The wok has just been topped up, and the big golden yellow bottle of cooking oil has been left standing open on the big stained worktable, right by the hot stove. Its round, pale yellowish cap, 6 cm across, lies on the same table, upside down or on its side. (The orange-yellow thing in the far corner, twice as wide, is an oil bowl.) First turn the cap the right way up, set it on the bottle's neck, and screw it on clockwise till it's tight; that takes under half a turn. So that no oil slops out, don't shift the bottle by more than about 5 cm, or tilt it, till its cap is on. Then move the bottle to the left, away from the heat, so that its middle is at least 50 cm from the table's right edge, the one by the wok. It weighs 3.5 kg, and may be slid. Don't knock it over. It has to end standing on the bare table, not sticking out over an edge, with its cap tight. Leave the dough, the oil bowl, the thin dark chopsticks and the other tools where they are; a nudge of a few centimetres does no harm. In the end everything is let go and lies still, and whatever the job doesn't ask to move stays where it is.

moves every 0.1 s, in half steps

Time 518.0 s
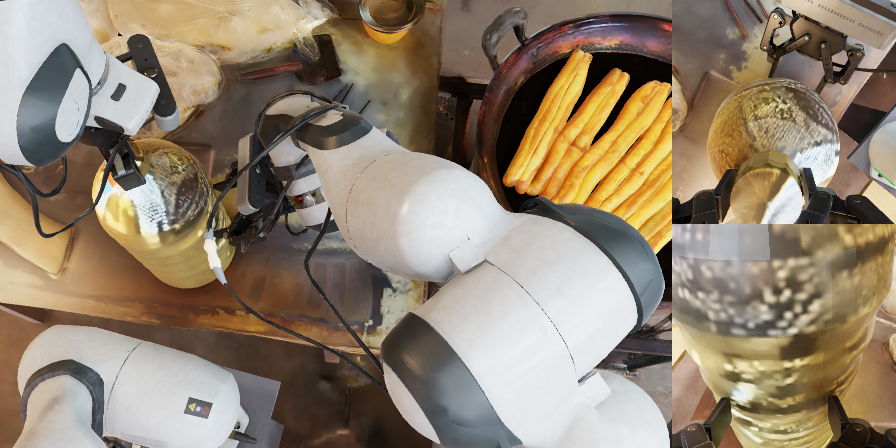C569 R449735343418557496495499600082e538611272 L430689342499600500543501410059e426612222

R400522500 L433424511521494497490
R401522502496504502500 L432424512521494497490
R402524501496506502500 L432426512521492497490
R403524503496506502500 L432426514521492497490
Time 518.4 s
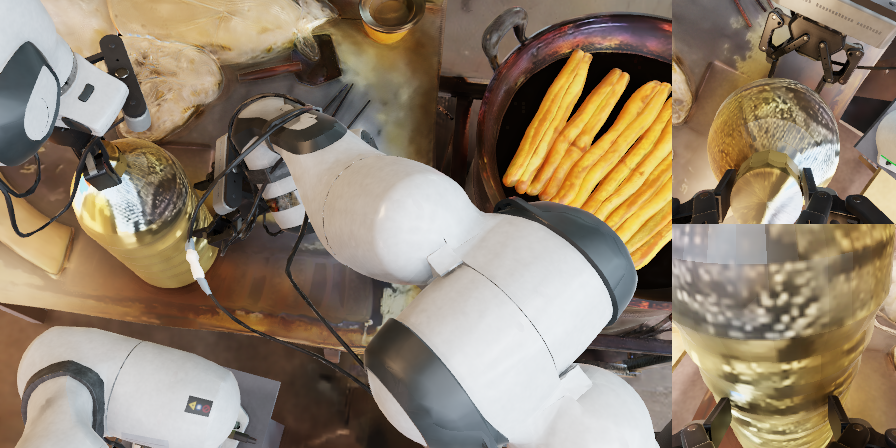C569 R440735342418557497496499600082e535613273 L422689342499600500542501409059e426612222

R404524504496506502500 L432426517520492498490
R405524506496506502500 L432426517521494500490
R413526509496506502500 L437432518518496499490
R422528508496508502500 L443436517516500500490
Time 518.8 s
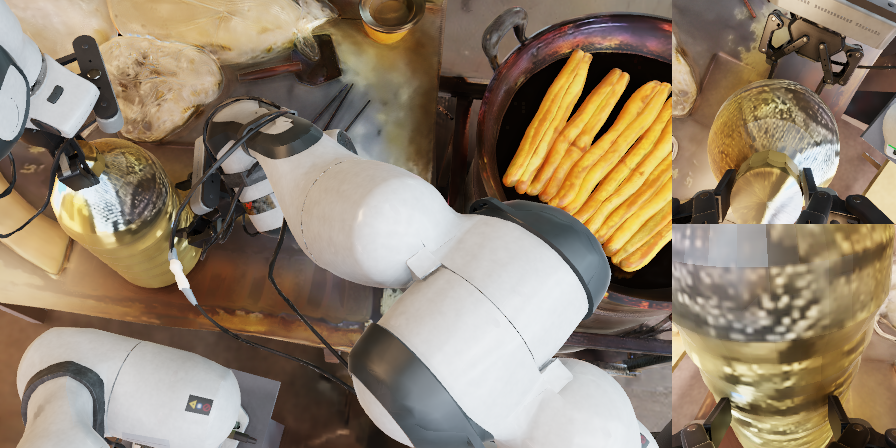C569 R433735342418557497496499600082e532615273 L415689342500600501541501409059e425613221

R444532510496508502500 L457448512512504500490
R463534511497508499500 L468458508510506501490
R474536512497508499500 L477466504507506501490
R482538512496508497500 L480474502505504502490
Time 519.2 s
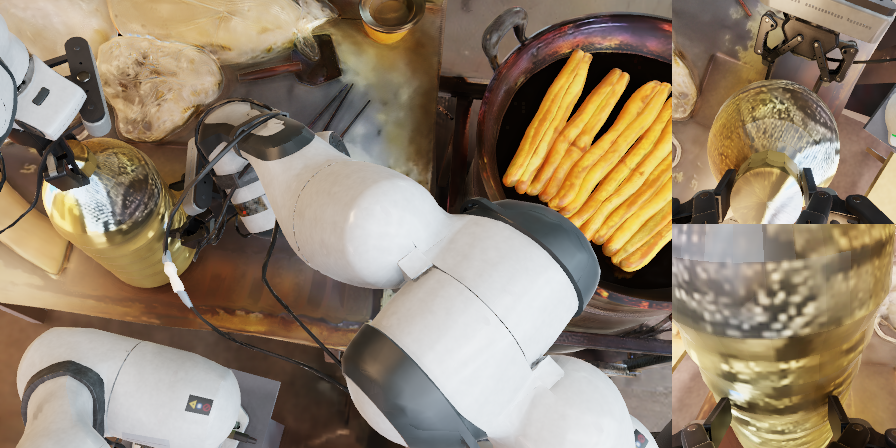C569 R431735342418557498497499600082e530615274 L413689342501600501535501406059e425613222

R484538513498508496500 L479478500505502502490
R487536514498508496500 L480484497503502501490
R489534513498508496500 L478490494501502502490
R491532512499506498500 L477494492
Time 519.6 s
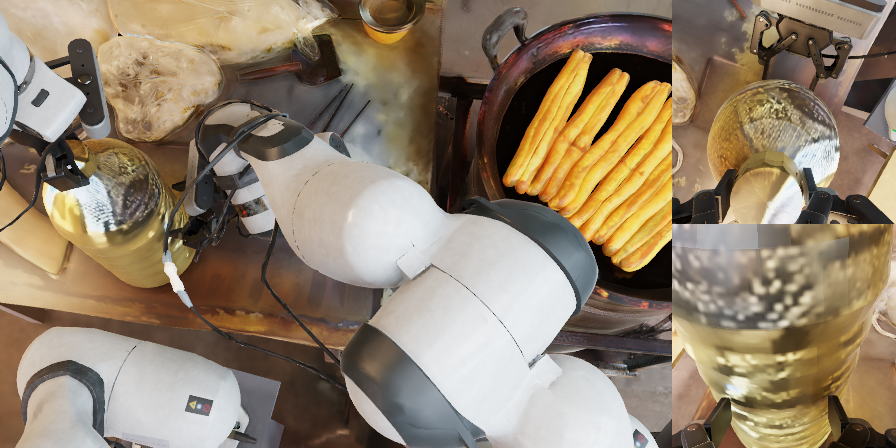C569 R432736343418558499498499600082e530616274 L413689342501600501531501405059e424613222

R490532510499506498500 L479498491500500500490
R490532510497506499500 L477498492
R490532510497506499500 L477498492
R490530510497506499500 L479498491
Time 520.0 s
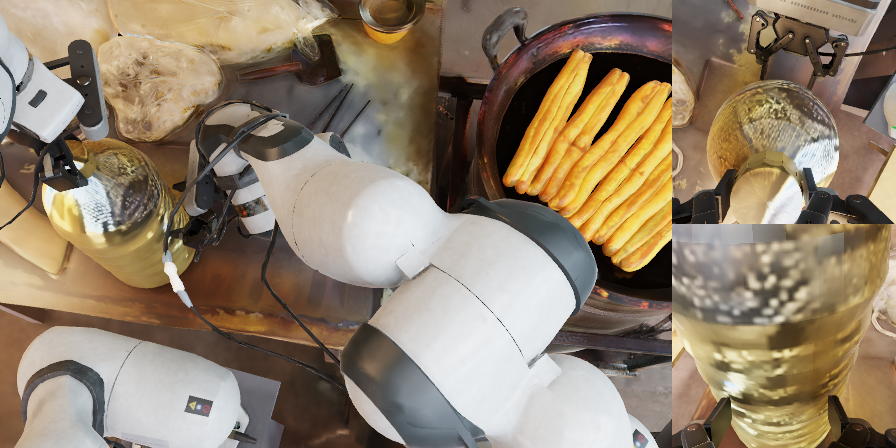C569 R432737343419558499498499600082e530616274 L412689341501600500529500404059e424613222

R490530510497506499500 L480498493
R487528509497506499500 L480498493501494502490
R487526509 L480498493501494502490
R487520509 L480498493501494502490
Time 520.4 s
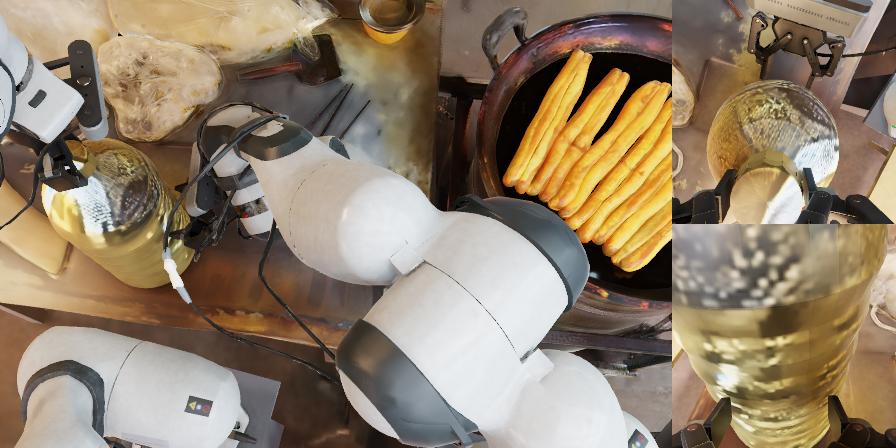C569 R432739343419558499500501600082e529617275 L412689341501600500529500404059e424613222

R488510507 L480498493501494502490
R488502507 L480498493501494502490
R489498506 L482498492501494502490
R489496506 L485498493501494502490
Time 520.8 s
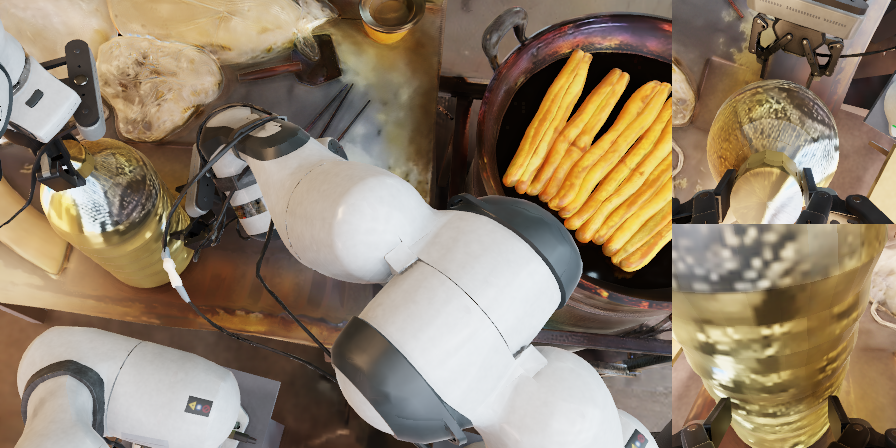C569 R431741344419559500500501600082e528618276 L412689341501600501529500404059e424613222

R491496505 L486498492501494502490
R491496505 L488498491
R495496503 L491498491
R496496502 L492498490
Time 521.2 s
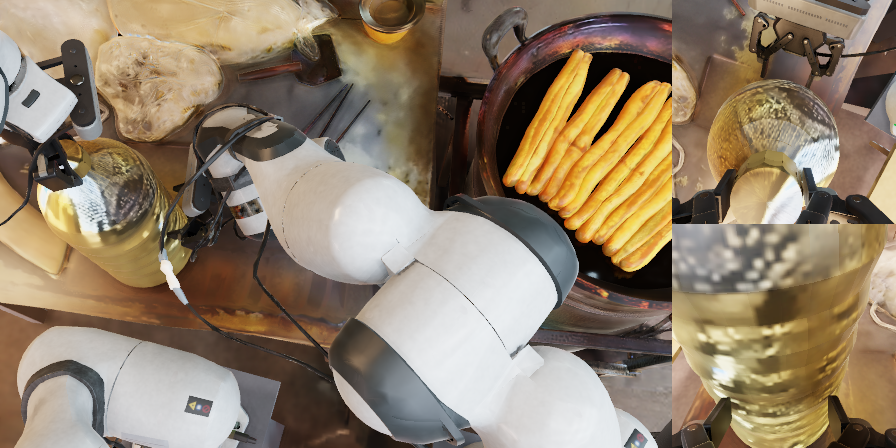C569 R430741344419559500501501600082e528618276 L410689342501600501530501404059e423613222

L495498491
L495498491
L497498490
L497498490
